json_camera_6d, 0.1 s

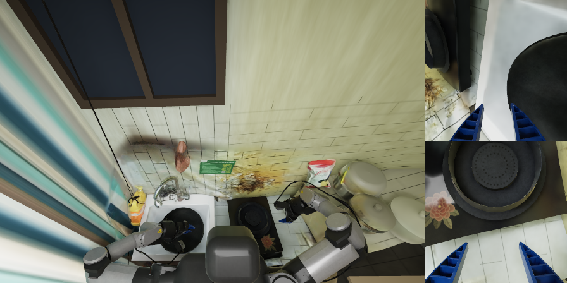R 417 453 1101, -33 60 73, 13 -74 66, 64. L -131 541 1104, 66 32 68, -67 66 33, 34. Camera 1337, -3 -68 -73
{"right": {"position": [0.417, 0.453, 1.101], "rotation": [-0.935, -0.314, -0.166, 0.131, -0.739, 0.661], "gripper": 0.064}, "left": {"position": [-0.131, 0.541, 1.104], "rotation": [0.345, 0.677, -0.650, -0.670, 0.663, 0.335], "gripper": 0.034}}

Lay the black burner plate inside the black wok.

{"right": {"position": [0.413, 0.467, 1.131], "rotation": [-0.949, -0.250, -0.193, 0.054, -0.731, 0.680], "gripper": 0.064}, "left": {"position": [-0.081, 0.530, 1.122], "rotation": [0.304, 0.687, -0.660, -0.609, 0.673, 0.420], "gripper": 0.034}}
